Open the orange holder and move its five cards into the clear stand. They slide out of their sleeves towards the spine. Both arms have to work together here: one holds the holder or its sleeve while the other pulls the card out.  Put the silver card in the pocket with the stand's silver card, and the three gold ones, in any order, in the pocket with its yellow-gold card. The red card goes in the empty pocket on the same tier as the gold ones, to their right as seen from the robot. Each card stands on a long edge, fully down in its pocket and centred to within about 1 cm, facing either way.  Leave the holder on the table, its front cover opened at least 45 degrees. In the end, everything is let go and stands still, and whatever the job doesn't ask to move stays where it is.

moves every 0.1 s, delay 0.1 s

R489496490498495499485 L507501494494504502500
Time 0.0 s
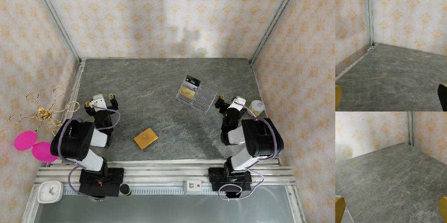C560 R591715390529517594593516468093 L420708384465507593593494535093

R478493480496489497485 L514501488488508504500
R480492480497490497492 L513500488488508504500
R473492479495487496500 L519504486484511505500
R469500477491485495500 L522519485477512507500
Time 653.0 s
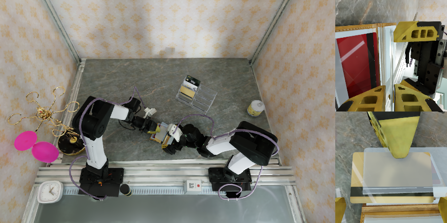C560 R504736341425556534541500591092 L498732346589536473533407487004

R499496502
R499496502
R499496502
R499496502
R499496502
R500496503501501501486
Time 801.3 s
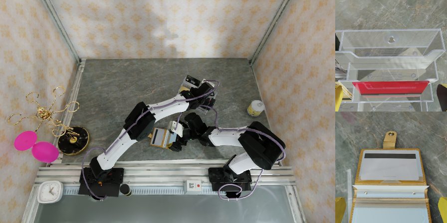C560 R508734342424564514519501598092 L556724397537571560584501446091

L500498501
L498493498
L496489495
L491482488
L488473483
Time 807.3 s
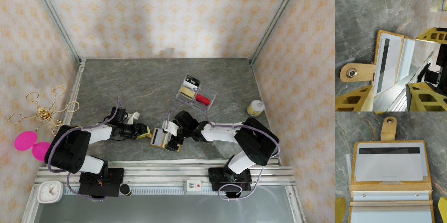C560 R505737342439578512521501598092 L483733344583555510555417506028

R492498502499500496500 L507486492502503489500
R493500502499501495500 L510486494502503490500
R492499502499500495500 L510489492502503490500
R492499501500500496500 L511490493501503492500
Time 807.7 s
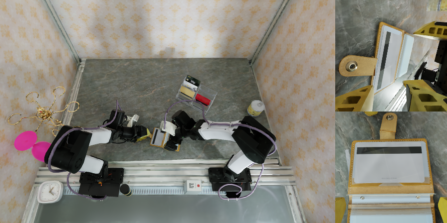C560 R505738342443581511521501598092 L483734342585552511551415508028

R493499501500500496500 L513491493501504492500
R493499501499500496500 L514491494501504493500
R492498502499500496500 L513492494501504494500
R493498502 L512492495501503494500
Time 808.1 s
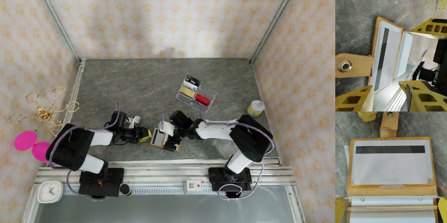C560 R504739342446584511521501598092 L486734341586549510549413509028

R494497501 L509492497502503495500
R494497501 L506492498502502496500
R494496501 L504491499502502496500
R493496501 L503491498502503497500
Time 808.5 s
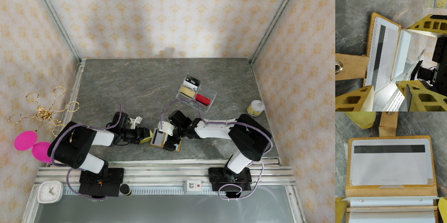C560 R504740342448585510522501598092 L488734340587548510547412509028

R494496501 L503492497502503497500
R497498501 L503492497502503497500
L503493497502503497500
L503493497502503497500
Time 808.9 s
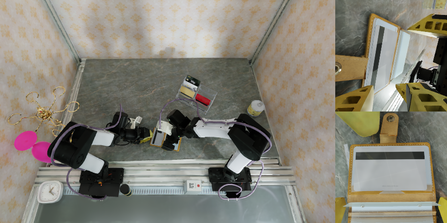C560 R502739342448585510521501598092 L488734340587548510547412509028

L502493498502503497500
L502494498502502498500
L501495500
L501496500
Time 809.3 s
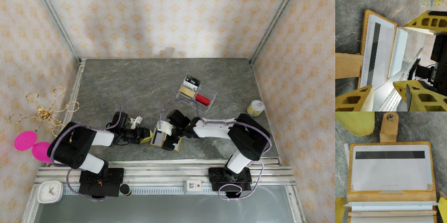C560 R503739342448585510521501598092 L488733340588546509545411508028

hold
hold
hold
hold
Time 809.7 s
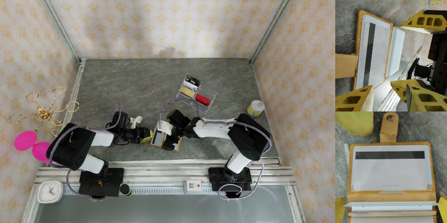C560 R502739342448585510521501598092 L488732340589545509545411506028

L499504500
L498506501
L497508501
R499500500500500499500 L497510500
R499501500500500497500 L497512500
R499501500499500494500 L498512500
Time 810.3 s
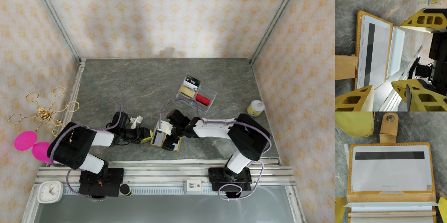C560 R502739343448585510522501598092 L488733340589545509545411505028

R500503498498500491500 L498510500
R501504497497500487500 L498510501
R503506495495500484500 L498508500
R506508495495501481500 L498507501
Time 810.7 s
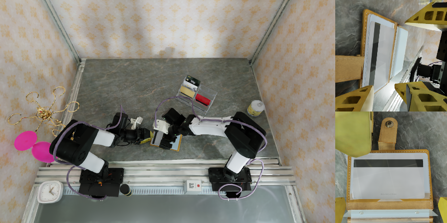C560 R499738343454588510521500598092 L488734340589545508545411504028

R509508494495501484500 L498506500
R513509493496501488500 L498506500
R514508493497501492500 L498506500
R511506494498501495500 L498506500
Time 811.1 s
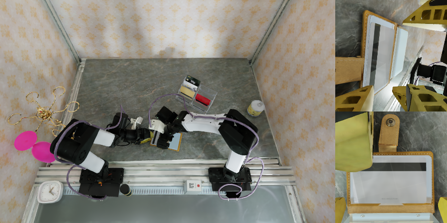C560 R499739343465593507521500598092 L489735340589545509545411504028

R508504496499500496500 L498506500
R507504496499500497500 L498504500
R505503497 L499502501
R504503497
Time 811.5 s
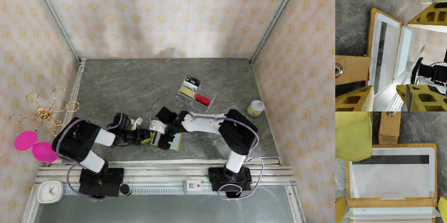C560 R501740342467594506521501598092 L488736339589546508545411506028

R503502498
R502502498
R502502498
R502502499
R502502499
R502502499
R502502499
hold
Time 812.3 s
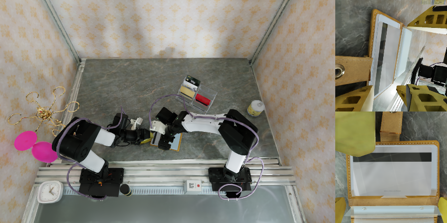C560 R501740342468595506521501598092 L488736339589545508545411506028

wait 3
R499500501
R499500502 L500501500
R498501502
R498501502
R498502502
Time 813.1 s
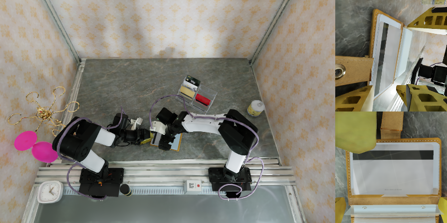C560 R501740342468595506521501598092 L488736339589545508545411506028

R498502502
R498503502
R498504502
R498504502
R498503502
R498502502
R497502503
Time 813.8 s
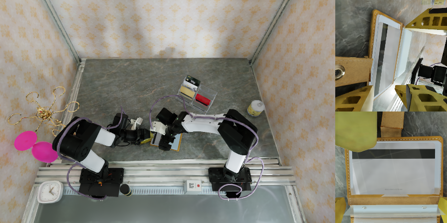C560 R502741342469595505521501598092 L488736340589545508545411506028

R498502503
R498501502
R499501502
R499501501
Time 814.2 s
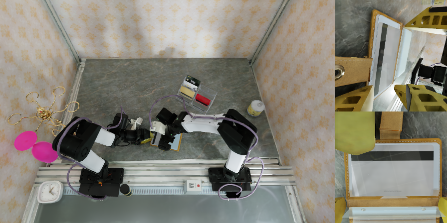C560 R501741342468595506521501598092 L488736340589545508545411506028

hold
hold
hold
R500501501
R500502500499500499500
R500502500
R500502500499500498500
R500502500
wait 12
R500500500500500500500
R500499500500500502500
R499499500501500505500
R498499500501500507500
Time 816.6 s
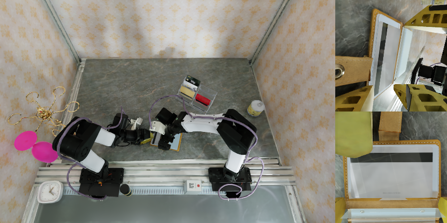C560 R501741342468594506521501598092 L488736340589545508545411506028

R496498500502500511500
R495498499502500513500
R495498499502500513500
R495498499502499511500
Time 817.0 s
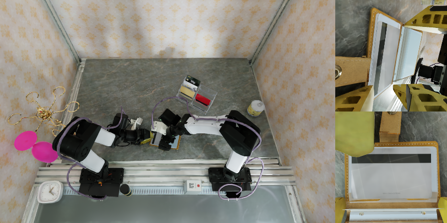C560 R500741343459591509521500598092 L488736340589545508545411506028

R497498499501499509500
R498498499501500508500
R498498498501500506500
R498499498500500504500
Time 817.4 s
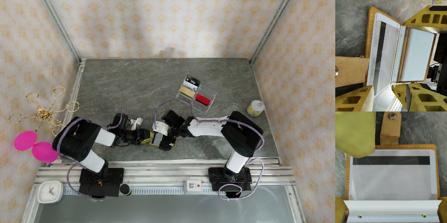C560 R499741343452587510521500598092 L488736340589545508545411506028

R499499498
hold
hold
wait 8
R500499499500500501489
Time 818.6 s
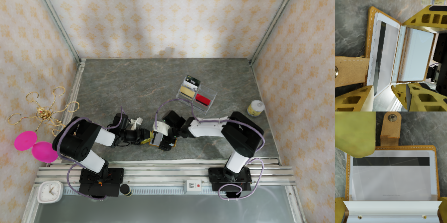C560 R499741343451586510521500598092 L488736340589545508545411506028

R500499499500500501489
R500499499500500501491
R500499499500500501492
R501499499500500501492
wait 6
R500499499500500501514
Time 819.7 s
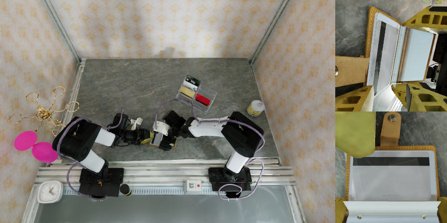C560 R499741343450586511521500598090 L488736340589545508545411506028

hold
hold
hold
hold
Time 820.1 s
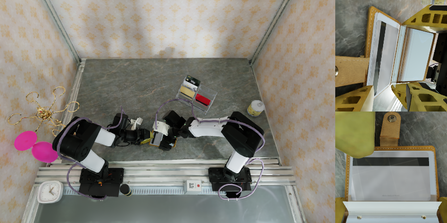C560 R499741343450586511521500598092 L488736340589545508545411506028

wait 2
R501498499
R501496499
R502494500
R503491500
R503488499499501500500
R502489498
R502489498
R502489498
R502489498
R502489498
R502489498
R500490500
R497491502
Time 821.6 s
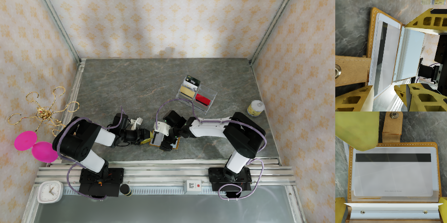C560 R501741342452587509521501598092 L488736340589545508545411506028

R495492503501500503500
R494493504502500503500
R495495503501500503500
R495496503
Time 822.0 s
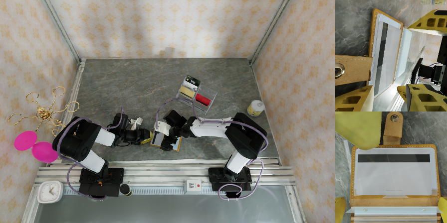C560 R501739342452587509522501598092 L488736340589545508545411506028

R496497502
R496498502
R497499501
R497499501
R498499501
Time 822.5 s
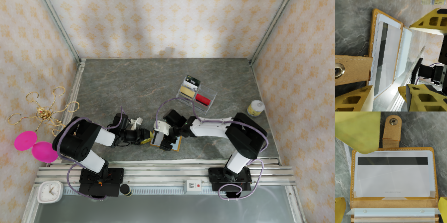C560 R500739342451587510522501598092 L488736340589545508545411506028

hold
hold
hold
hold
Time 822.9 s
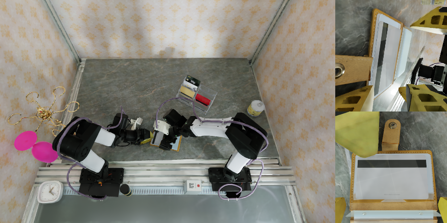C560 R500738343450586510522501598092 L488736340589545508545411506028

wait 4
R501500499 L500500501500500504500
R502499499 L500499502499500508500
R503498499 L500499502499500510500
R504496499 L499499503500500510500
R505496499 L500499501500501508500
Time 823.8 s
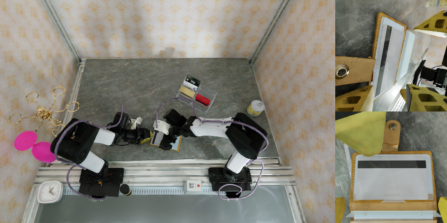C560 R499738343449586510522501598092 L488737340586550509549413508028

R506497498 L501500501501501506500
R507498497 L502499501502501504500
R508499496 L502500501502501504500
R508501495499500497500 L502500501502501503500
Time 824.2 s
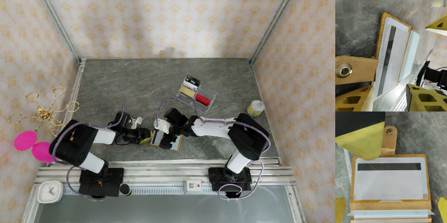C560 R499736343448584512522500597092 L487737340584554508553416509028

R508502495499500497500 L503500501502501503500
R507504495498500497500 L503500500501501503500
R508505495498500496500 L503500500501501503500
R508506494498500496500 L504500500
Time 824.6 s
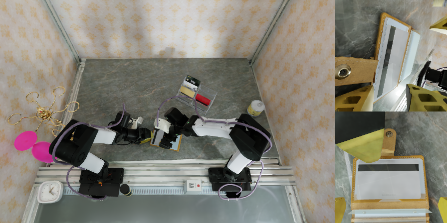C560 R499735344447584512522500597092 L488737340584554508553416508028

R508506494498500496500 L504499500
R507505495499500497500 L505499500
R506504497 L505499500
R504504498 L505499500
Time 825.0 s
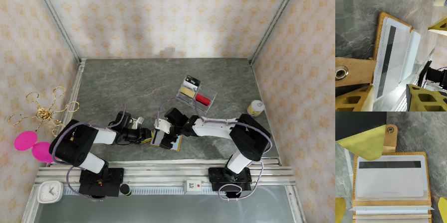C560 R500735343448585511522501597092 L488737340583554508554416507028

R504504498 L504499500
R503504499 L503499500
R502503500 L503499501
L503499501
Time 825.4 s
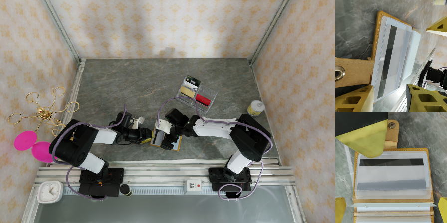C560 R501736342449586511522501597092 L489737340583555508554416507028

L502500501
hold
hold
hold
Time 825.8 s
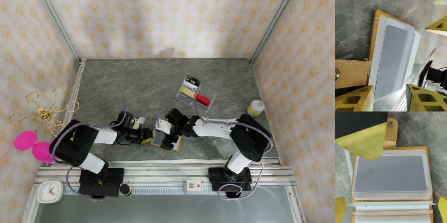C560 R502736342450586511523501597092 L490737340583555507555417507028

hold
hold
R499501500
R499503499500499501500
R499504499 L500500500
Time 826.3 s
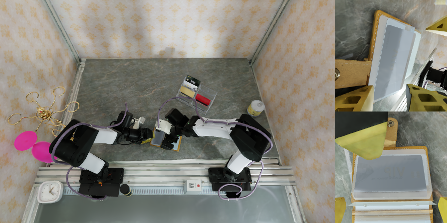C560 R502736342450586511523501597092 L490737340583556507555417508028

R497504500500499502500 L500501500
R495503501501499503500
R494502501501499503500
R494503501
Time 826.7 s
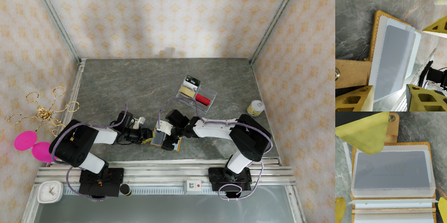C560 R503738342450586511523501597092 L490737340583556507555417508028

R493502502
R494502502
R495503501
R495503500
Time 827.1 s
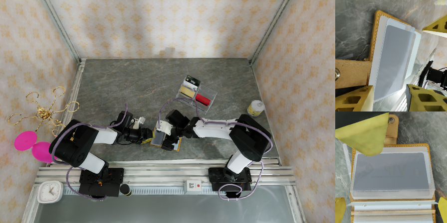C560 R502738342449585512523500597092 L490737340583556507555417508028

R495503500
R496504500
R496504500
R497503499
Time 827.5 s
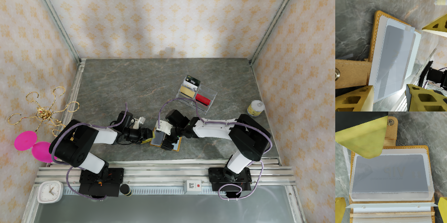C560 R502738343449585512523500597092 L490737340583556507555417507028

R498501499
R498500499
R498500499
R498500499
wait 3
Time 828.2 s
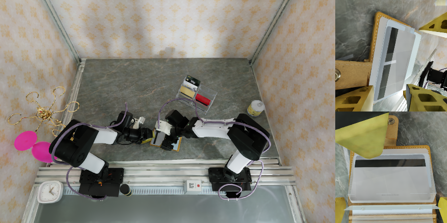C560 R501738343449585512523500597092 L489737340583556508555417507028

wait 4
R498499499
R498499499
R497499498
R497499498
R497499498
R497499498
R497499499
R497499499
R497499498
R497499499
R498499499
R498499499
